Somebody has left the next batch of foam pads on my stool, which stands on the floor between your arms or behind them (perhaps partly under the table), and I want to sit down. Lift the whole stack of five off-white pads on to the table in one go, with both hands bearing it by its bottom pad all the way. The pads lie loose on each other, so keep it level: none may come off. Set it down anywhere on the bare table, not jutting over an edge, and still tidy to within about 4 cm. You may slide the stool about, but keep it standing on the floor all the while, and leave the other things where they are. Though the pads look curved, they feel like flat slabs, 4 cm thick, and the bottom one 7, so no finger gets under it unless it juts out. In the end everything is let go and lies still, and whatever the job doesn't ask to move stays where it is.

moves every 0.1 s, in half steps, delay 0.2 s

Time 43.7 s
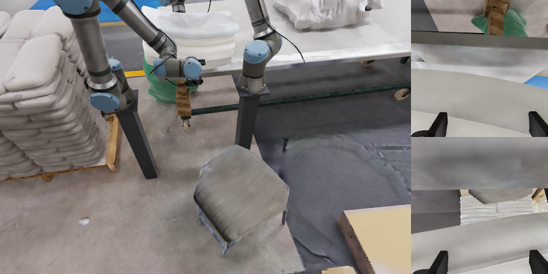C550 R470673571515552416599497516088 L478673523488549586401504484088

R511508526 L508508533
R513510526 L510510534
R511508526 L508510533
R513508526 L508508533502502500500
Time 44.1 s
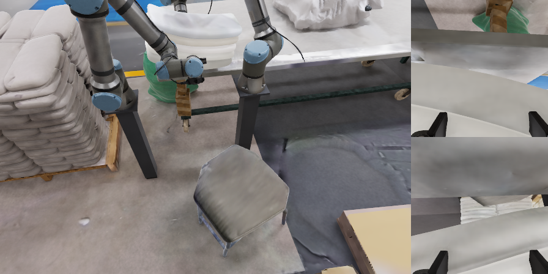C550 R472676577515552416599496515088 L480675529488549586401504484088

R513508526 L508508533
R513508526 L508510533
R513508526 L508510533
R513508526 L510510532
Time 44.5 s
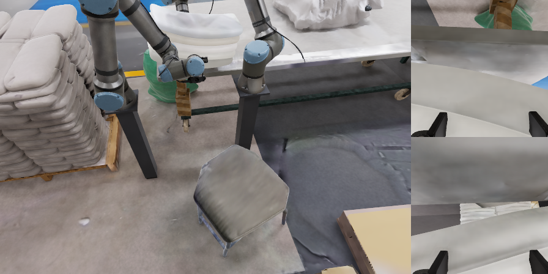C550 R474678582515552416599496515088 L481677534489549587401504485088

R513510524 L510510532
R513512524 L510512530
R513512524 L510512532
R513510524498502500500 L510512532
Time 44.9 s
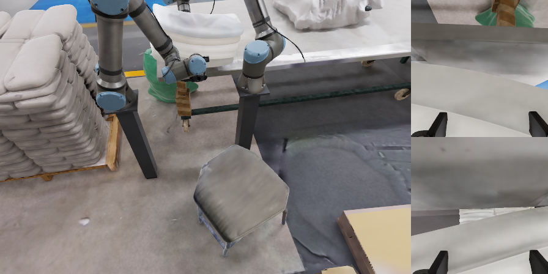C550 R476680587515552416599496515088 L483679539489548587401504485088

R513510524 L510512532
R513510524 L510512532
R513512524 L510510532500500500500
R511512524 L510512530
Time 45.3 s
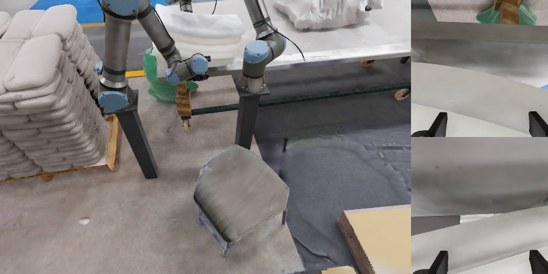C550 R479682592514552415599497514088 L486682544489548587401504485088

R511516524 L508514529
R511516524 L508516529
R511516524 L508516529
R511516522 L510516530500502500500
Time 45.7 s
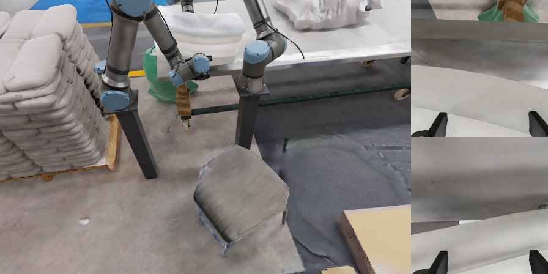C550 R481685597514552415599497514088 L487685549489549587401504485088

R511516522 L508518529
R511516522500502498500 L508518529
R511516522 L506516529
R506510513 L505508521
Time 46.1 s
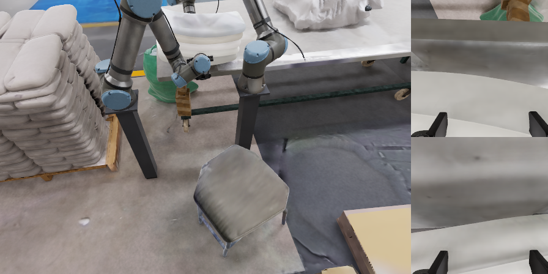C550 R483688601514552415599497514088 L489688553490549587401504487088

R505510511 L504508517
R505512509 L504512515
R507516511 L504516519
R507514511 L504514519
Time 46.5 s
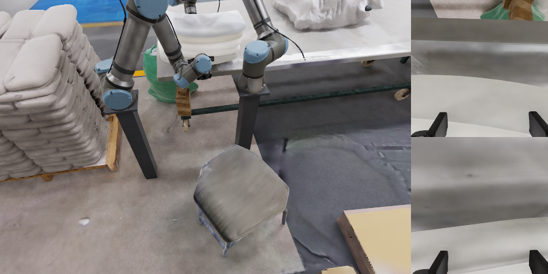C550 R484691604513552415599496513088 L490690556490549587401504486088

R505512509 L502512516
R505510509 L502510514
R503510506 L502510514
R503508506 L502508514
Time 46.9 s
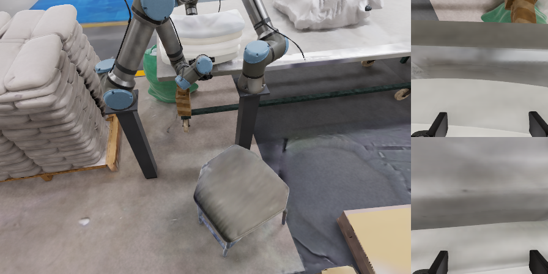C550 R485694606513552416599496513088 L491693559490549587401504487088

R503508504 L502508512
R503508504 L501506510
R503506504 L501506510
R501506504 L499504510
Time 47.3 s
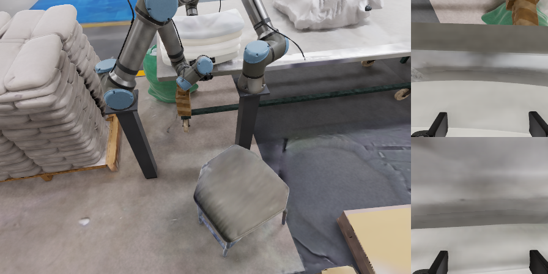C550 R486695608513552415599496513088 L492695560490549587401504487088

R502504502 L501504510
R502504502 L501504510
R502504502 L501504510
L499502508
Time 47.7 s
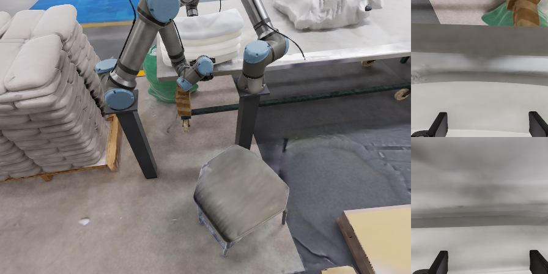C550 R486696609513552416599496513088 L492696561490549587401504487088

R500502500 L499502508
R500502500 L499502508
R502504502 L499502508
R502504500 L501502508
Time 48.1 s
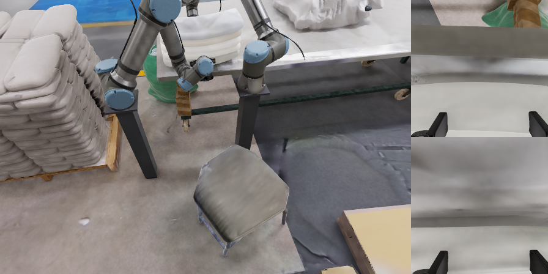C550 R486697610513552416599496513088 L492697562490549587401504487088

R502504502 L501502508
L501502508
R500502502 L499502508
R502504500 L499502508
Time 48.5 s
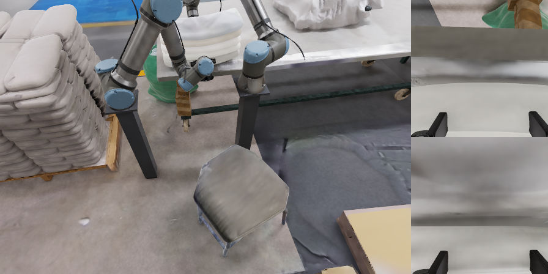C550 R486698610513552415599496513088 L492698562490549587401504487088

R502504500 L499502508
R500504500 L499500506
L499500506
L499500504
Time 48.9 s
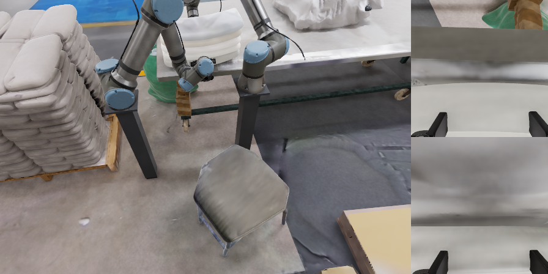C550 R487698611513552415599496513088 L492698563490549587401504487088

L499498504
L499498504
L499498504
L497498504
L497498504
L497498504
L497498504
L497498504
L497498504
R499500508 L499498492
R497500520 L500498482
R494490548 L504488454
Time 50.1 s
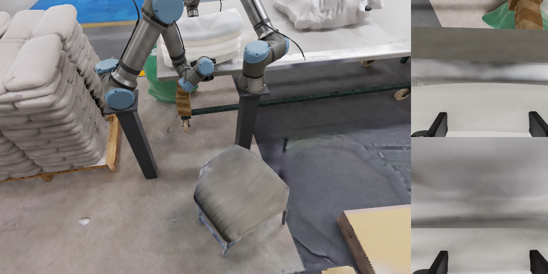C550 R487698611513552415599496513088 L493698563490549587401504486088

R491480567 L509480435
R488460573 L510460427
R491450565 L509448435
R494452546 L504450454
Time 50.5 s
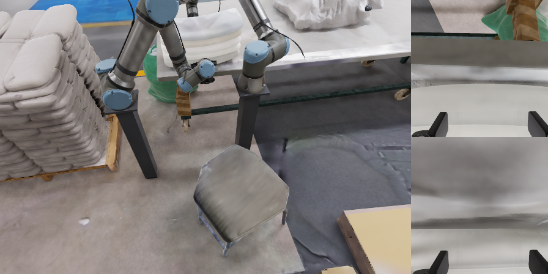C550 R485695621513551415599496513088 L494696553490549587401504486087

R496466532 L502462468
R498484512 L500482488
R497492506 L501490496
L498500502
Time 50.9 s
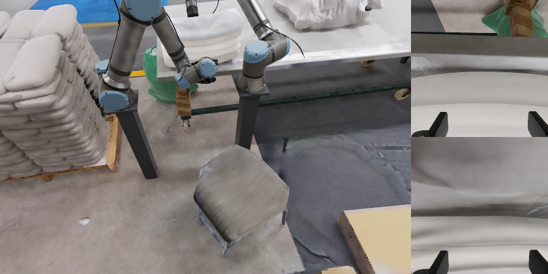C550 R484688628513551415599496513088 L495688546490549587401504486087

L498500500
hold
hold
hold
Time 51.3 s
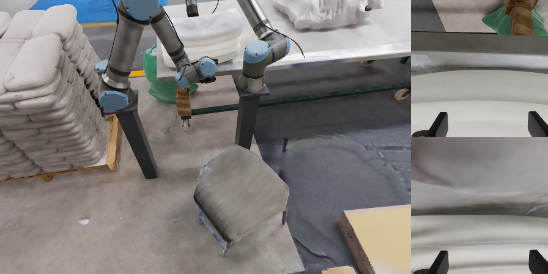C550 R484689628513551415599496513088 L495688546490549587401504486087

hold
hold
hold
hold
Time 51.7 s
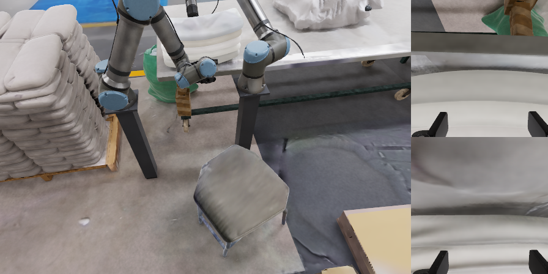C550 R484688628514551415599496513088 L494688546490549587401504486087

hold
hold
hold
hold
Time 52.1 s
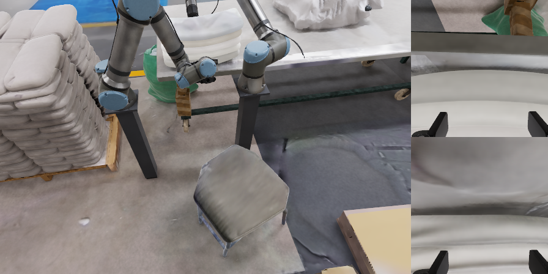C550 R484688628514551415599496513088 L494688546490549587401504486087

done
